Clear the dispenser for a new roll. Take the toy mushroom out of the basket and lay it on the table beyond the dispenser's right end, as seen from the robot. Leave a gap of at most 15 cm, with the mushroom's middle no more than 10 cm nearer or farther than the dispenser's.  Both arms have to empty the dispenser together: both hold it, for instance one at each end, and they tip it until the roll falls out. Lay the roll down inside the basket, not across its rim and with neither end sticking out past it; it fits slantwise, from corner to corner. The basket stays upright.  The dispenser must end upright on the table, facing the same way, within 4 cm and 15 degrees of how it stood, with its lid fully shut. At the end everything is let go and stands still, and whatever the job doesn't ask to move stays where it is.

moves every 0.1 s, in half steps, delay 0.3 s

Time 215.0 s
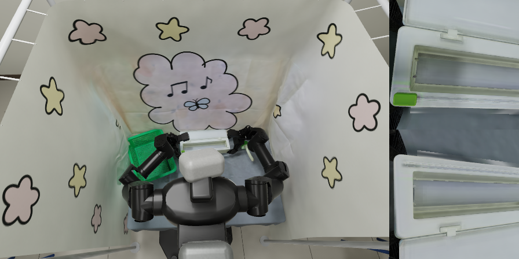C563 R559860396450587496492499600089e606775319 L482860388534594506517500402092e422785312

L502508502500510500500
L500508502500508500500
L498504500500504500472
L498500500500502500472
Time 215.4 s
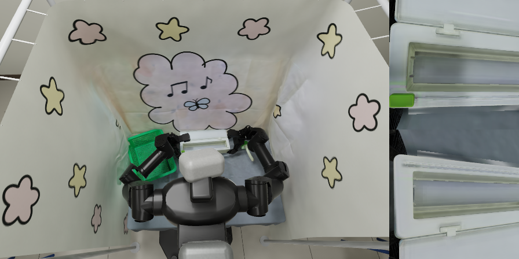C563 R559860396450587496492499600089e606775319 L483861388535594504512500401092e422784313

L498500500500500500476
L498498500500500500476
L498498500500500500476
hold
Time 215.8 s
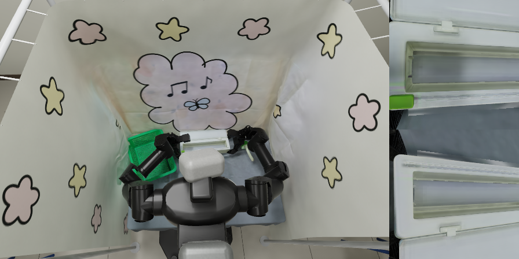C563 R559860396450587496491499600089e606775318 L483862388535594503510500400089e422784313

R500474498502500500490 L498472502504500501490
R500448498506500501490 L498446502507500503490
R508422500521500502490 L507422505523502501490
R512412497533500503490 L511412506535502503490
R524416489538502504490 L522416499540502504490
R533422485538502504490 L533422499540504504490
R545434482537504502490 L543434499539506502490
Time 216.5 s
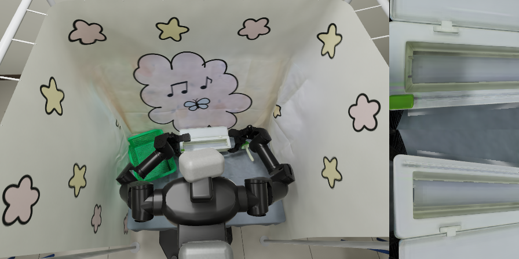C563 R559846396449586508492485599089e615771310 L483848389533593516510514401089e418783310

R549440481537506502490 L549440500539506502490
R555458478535506501490 L554456496535506501490
R557468479533506501490 L557466498535506501490
R562482476533506501490 L561480497535508501490
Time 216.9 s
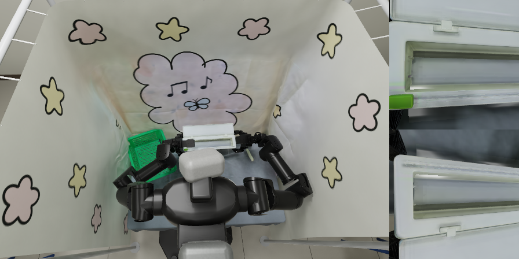C563 R565833395448580531495461592089e626764295 L489835390531587539507539408089e415785305

R567490477535508501490 L565488496537508500490
R568502475535508501490 L565498496537508500490e534528458
R568508475535508501490 L567504496537508500490e536528457
R565510478534508499490 L563506497537508500490
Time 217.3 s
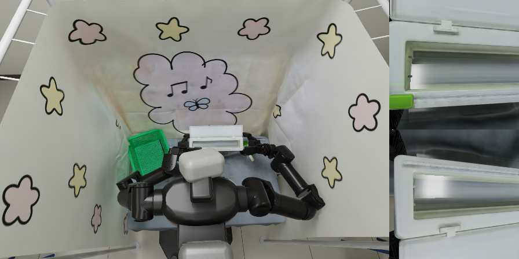C563 R578826392449565556499435576089e632755278 L502828391533571562502565424089e419788300

R558506483533508499490 L557504498535506501490
R538504488520506500490 L536502496520504500490
R531504491520504500490 L530502498520504500490
R530496496526504498490 L529496504526504498490
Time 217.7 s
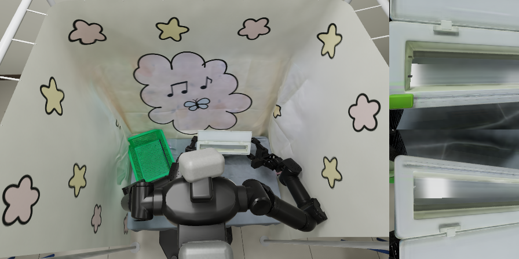C563 R590826388452548573502417556089e629756267 L514828392536552577499583444089e424792294

R531504493522504499490 L528504498522502499490
R518502498512502499490 L516502499512500499490
R514500499514502499490 L512500499516500499490
R515496501522502499490 L513496503522502499490
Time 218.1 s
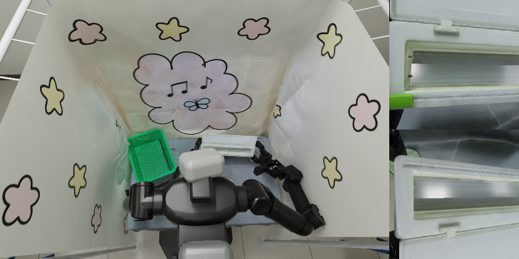C563 R595827386453536581503409542089e626759263 L519828392539540583498591458089e427794291

R516504497520504500490 L514502499520502500490
R513500501515504501490 L510500500516500501490
R509498502522502499490 L506498501524500499490
R507498503534500499490 L504496501536500498490
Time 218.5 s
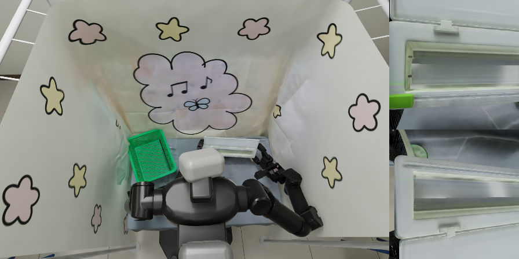C563 R598827385454526585502405531089e624762262 L522828392540529587499595469089e430795289

R504504499539502500490 L500502500539500500490
R502504502539502500490 L500502500539500500490
R501502504537502500490 L498500502538498498490
R501500506537500500490 L498502502538498498490
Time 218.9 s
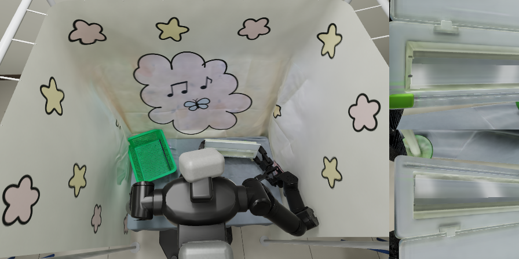C563 R599827385455511588501401512089e621767264 L523828392540511591500599487089e432796287

R501500506539502500490 L498500502539498500490
R500502508539502500490 L497500505539498500490
R500500508522502499490 L497500507522498499490
R500498510506500501490 L498500509
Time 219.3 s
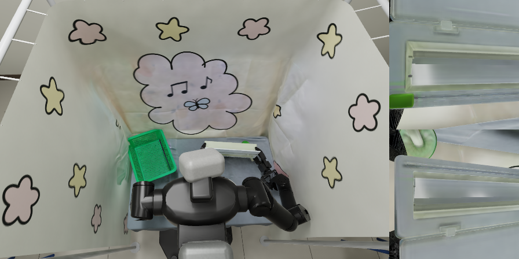C563 R599828384454484588499402481089e615776271 L523827391540482590502598519089e440797287

R501494504 L499496504
R500494502 L499496504
R500494502 L499496504
R500494502 L498496502
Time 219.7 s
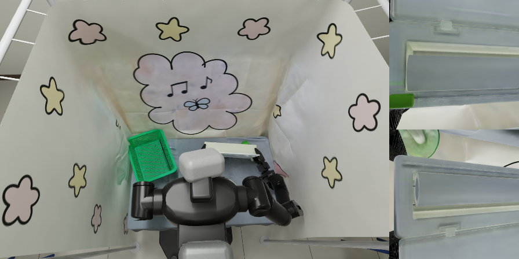C563 R599829385455476586499404472089e612780276 L523828391540473588502596528089e445797289

R500494502
hold
hold
hold
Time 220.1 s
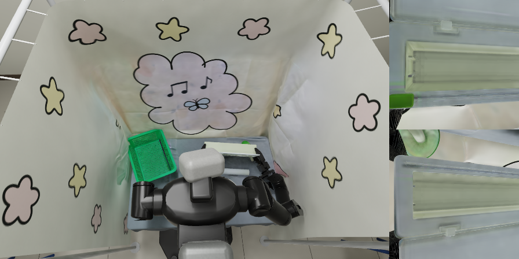C563 R599828385455476586499404472089e612780276 L523827391540473588502596528089e445797289

hold
R500498500484500501490 L498502502484500501490
R500498500468502503490 L498502502468500503490
R499494494464500502490 L499498494462502502490
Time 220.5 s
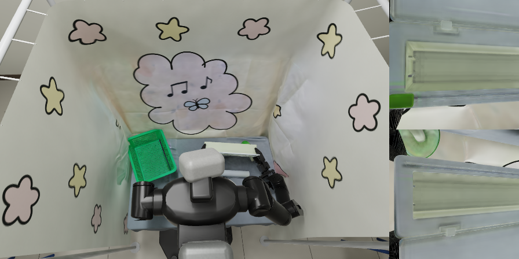C563 R599828385455475586499404472089e613779276 L523827391539473588502596529089e444797289

R498496492462498502490 L498502492462502502490
R501494496464498502490 L501500494462500502490
R503492497464500502490 L501498494462500502490
R500494498463500500490 L499500494461500500490
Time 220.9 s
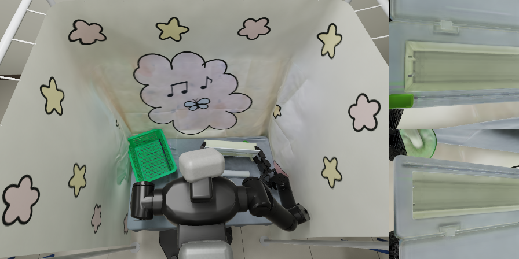C563 R599828386456494589501400494089e617774269 L523828393540494592500600507089e437797287

R500492500463500500490 L499500494461502500490
R492494502463498500490 L491500496461500500490
R485492505464498502490 L483498496464500502490
R473494510463498500490 L471498496464498502490
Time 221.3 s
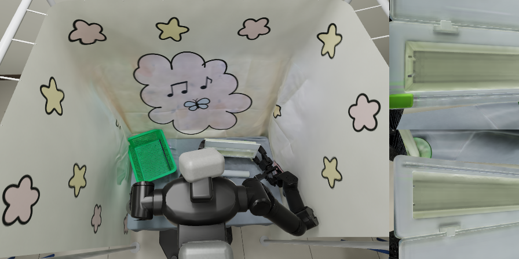C563 R598828385455522587503403526089e623764263 L522828392539524589499597475089e431795288

R464494514463496500490 L462496496463498500490
R456492516463494500490 L454496498463496500490
R453492518463494500490 L449494499463496500490
R445494520465496499490 L445494500463496500490
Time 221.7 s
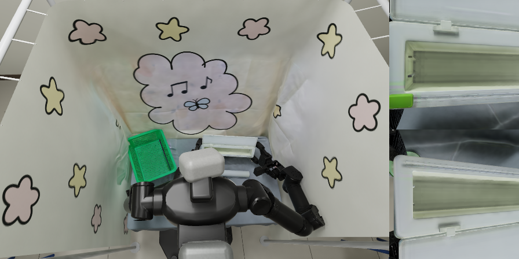C563 R593828386453542578503413549089e627759264 L517829391537545581498587452089e427794291

R443494521465494497490 L440494499463494500490e478486521
R442498523463494498490 L438498499463494500490e482486520
R440502525465494497490 L438502499463494498490
R443514522467494497490 L443512500465494499490
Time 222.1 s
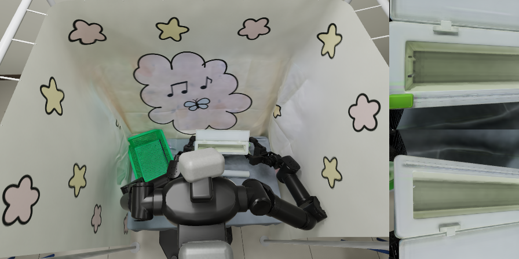C563 R581828389450564559501433574089e631756274 L505829390534569564500568426089e421790297

R450520523469494497490 L447520501467494499490
R452536523467494497490 L449536503465494497490
R450548523465494497490 L449548503463496498490
R458562521462496496490 L456560503463496498490
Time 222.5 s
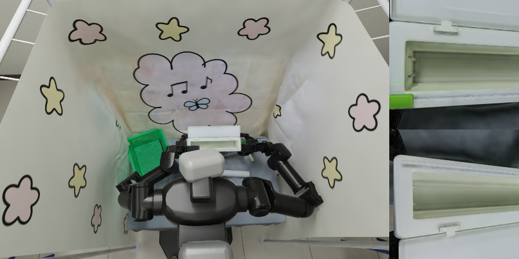C563 R570830391448576540498452588089e631758287 L494832389532582547504549413089e418787301

R463570520462498496490 L462566504463496498490
R477580515462498494490 L474578504463498498490
R486586513462498494490 L484584503463498498490
R495572507474500495490 L494570501475498497490
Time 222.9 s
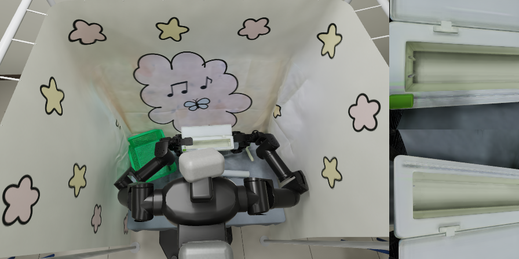C563 R560842394448585513493480598089e619769305 L484845389533592521508519402089e418785307

R501558504487500497490 L498554502487500499490
R504540499493500497490 L502536500494500499490
R505528497 L502524498
R506514499 L502510498
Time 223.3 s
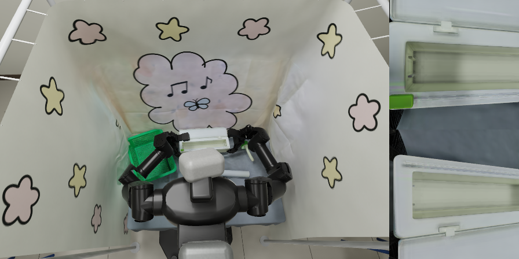C563 R558856396450586498492498600089e608774317 L482859389534594504509501400089e422785313

R503508497 L502504498
R503506497
R505506497
R505506497
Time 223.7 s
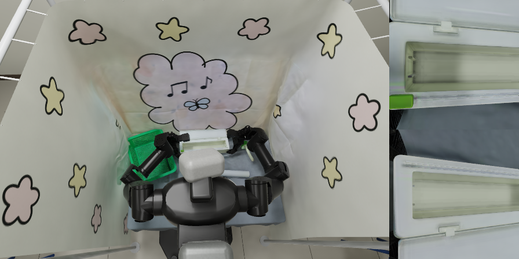C563 R558859396450586497492499600089e606775318 L482862389534594503509500400089e424785313

R505506497 L502502498
R503504497
R503504497
R503504497
R503502497
R503502497
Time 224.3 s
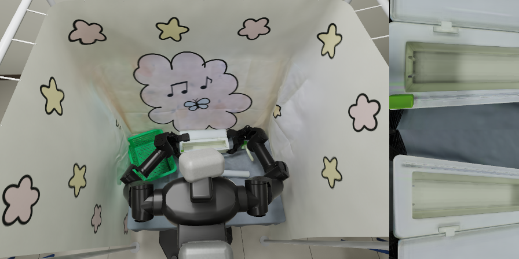C563 R558859396450587497492499600089e606775319 L482862389534594503509500400089e424785313

R503502497
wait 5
R502502498500502500514
R502500500
R508488500
R513470503
R526442507
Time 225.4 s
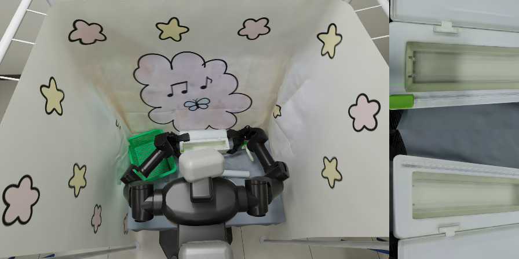C563 R558860396451587497493500600091e607775318 L482862389535594503508500400089e424785313

R535424509
R540436544513504512460 L496500501
R539458577525508521460
R523480589531512522460
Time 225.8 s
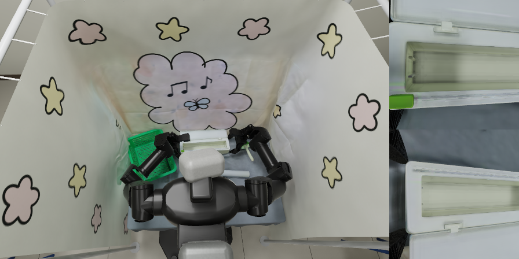C563 R564851395452587496493501600092e609773317 L483862389535594503508500400089e424785313

R499490588533512519460
R471500584533512519460
R465504583533514519460
R455518559519508512466
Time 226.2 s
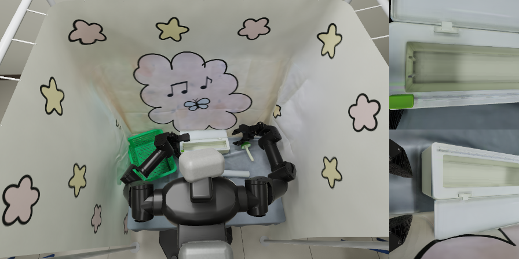C563 R570847410441579515499480598046e609772319 L482862389535594503509500400089e424785313

R450530535505504505481
R445530528503500503495
R448530526
R466488522
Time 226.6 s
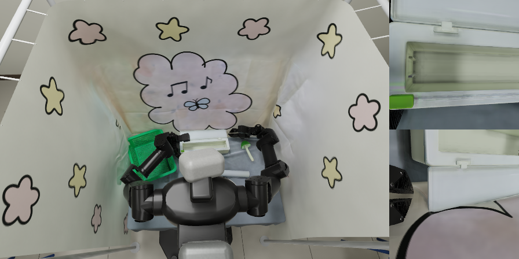C563 R563853422437572530507467594000e601774325 L482862389535594503509500400089e424785313

R480444519
R489420515
R493424506
R489424488
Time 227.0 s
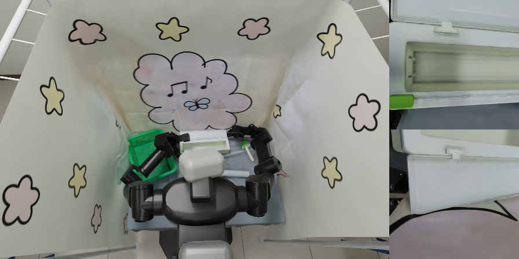C563 R557853424437572529507468594000e597775327 L482862389534594503509500400089e424785313

R491424475
R491436457
R497446447
R497464449 L502500500500500500514
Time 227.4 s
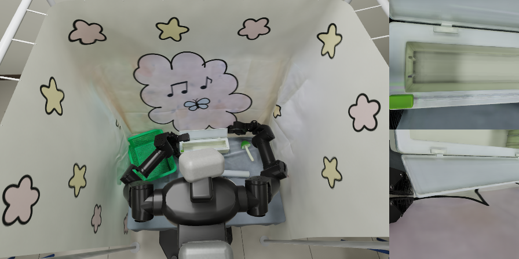C563 R557840422437572529507467594000e605775319 L482862389534594503509500400089e424785313

R497476458
R495486477
R497490495
R495490505
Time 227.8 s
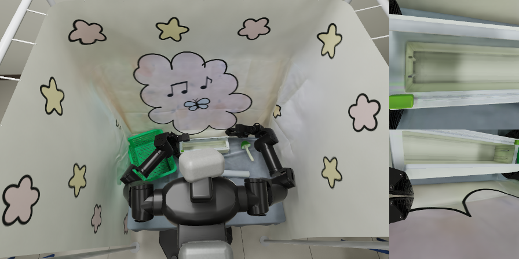C563 R557834412437572530507467594000e612775310 L482862389534594503509500400090e424785313

R495490505
R495490505
R495490505
R495492505
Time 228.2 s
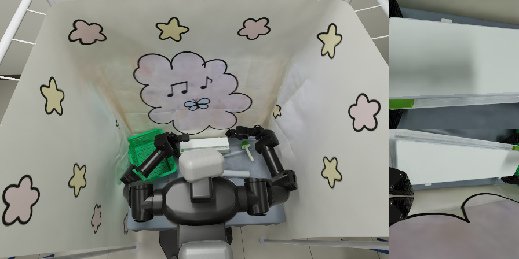C563 R558834410437572529506467594000e613775307 L482862389534594503509500400091e424785313

R497494503
R498496502
hold
hold
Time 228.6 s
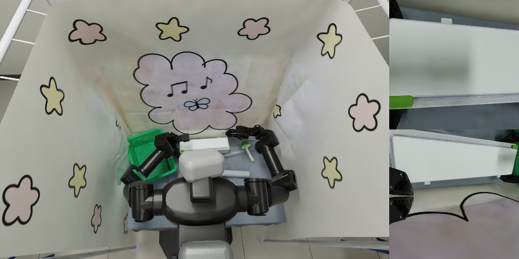C563 R557833411436571530507467594000e613775307 L482862389534594503509500400091e424785313

hold
R512490489496502499514 L496488501
R526482478493502497510 L492476500
R549470461489504494528 L482454502
R562464448484506493522 L474436502
R570456444484504493536 L468416503
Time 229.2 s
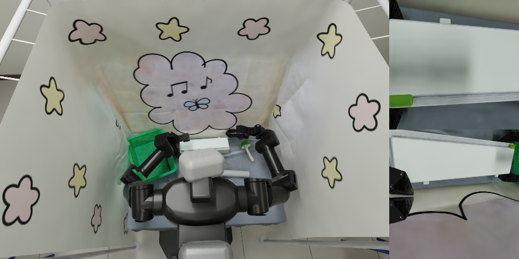C563 R559830409437572529508469595008e616773305 L482860388534594502508500400091e422784313

R569458442484504493526 L467406499
R566460447484506493535 L494412471
R562462448484504493524 L520426442
R545474462489502494522 L553450415501504494500
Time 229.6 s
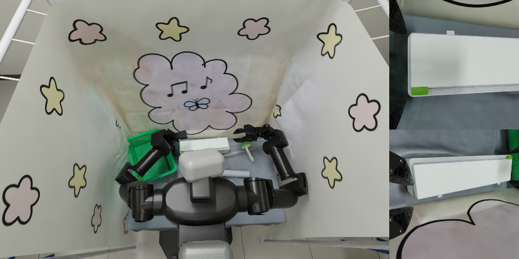C563 R572822399440577523510479597044e623766299 L476845387534594502509499400091e417782312

R532484477493502495512 L566464408500506490500
R513496485495502497506 L581482409500510482500
R507500494 L590494413501512475500
R501502496 L598504425499510476500
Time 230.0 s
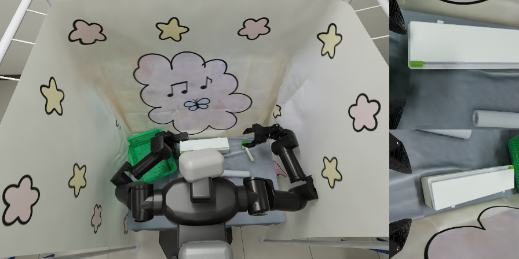C563 R581816391443580518512487598072e629760295 L484833373537593503508500400091e414782308

L606508440498508480500e541532471
L615514455499506484500
L621518462499506486500
L621522465497506486500
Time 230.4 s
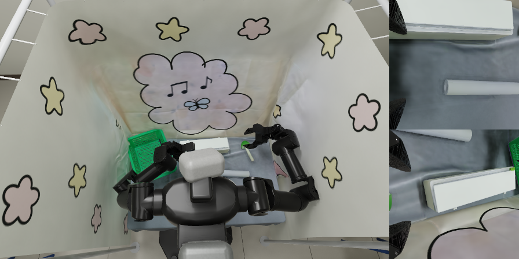C563 R581815390444581518512487598074e630759294 L504832360551586501501500400091e419788301

L620522468497506486500
L614522469499506488500
L610520468499506488500
L578516475498504492500
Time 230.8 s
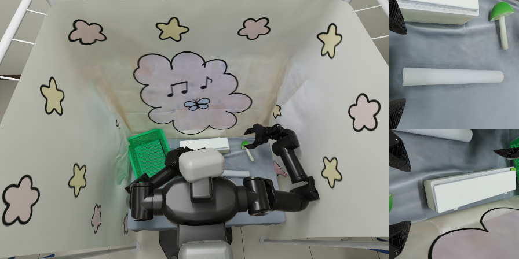C563 R582816390444581517513488598074e630759294 L528836353560580499497500400091e432793299

L550512483497502497500
L522508495
L508504498
hold
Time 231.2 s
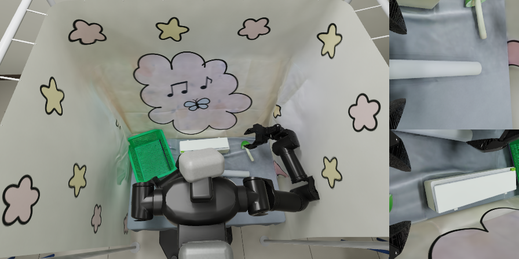C563 R582816390444581517513488598074e630759294 L544838349564577497495500400091e442796297

hold
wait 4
L513520495500500500475
L529542492500498500475
L546564486498498500479
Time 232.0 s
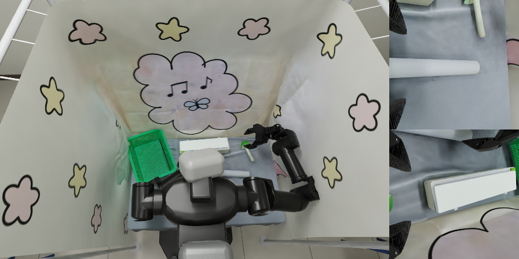C563 R582816390444581517513488598074e630759294 L545839349564577496494500400091e445796297

L556574486498500500490
L551566489e531498512
L541554489e523494520
L524536499500502502460
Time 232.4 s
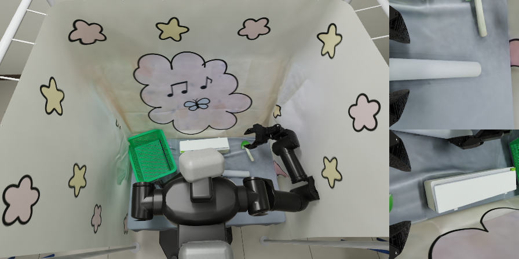C563 R582816390444581517513488598074e630759294 L554849348565576498496502400067e449796296

L520524496500502500460
L508512498500500500460
L502504498498500500460e498498509
L500502498498500500461e494498510
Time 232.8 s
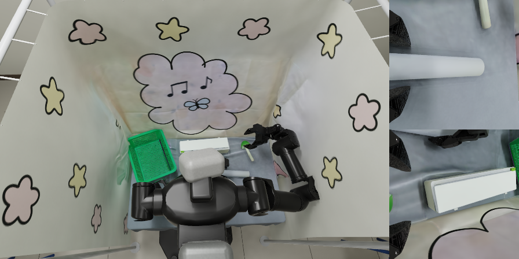C563 R582816390444581517513488598074e630759294 L560858347564576497495501400040e454796298

L498504498500500502461
L498502498500500502461
L498502498
hold
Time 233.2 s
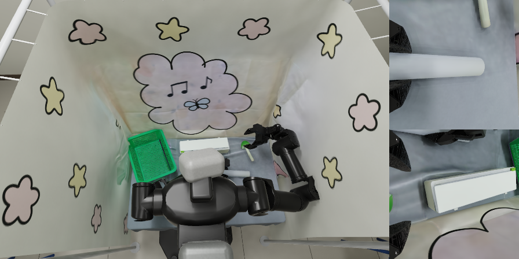C563 R582816390444581517513488598074e630759294 L561858347565576497495500400039e454796299

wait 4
L497484515
L496466529
L500432555
L504406573
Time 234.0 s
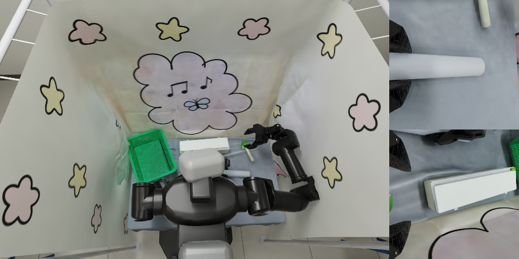C563 R582816390444581517513488598074e630759294 L560858347564577496495499400039e454795301

L484402577505494495490e479476564
L460412568505490495490e460478552
L417430553504486499490
L398436539502480498490
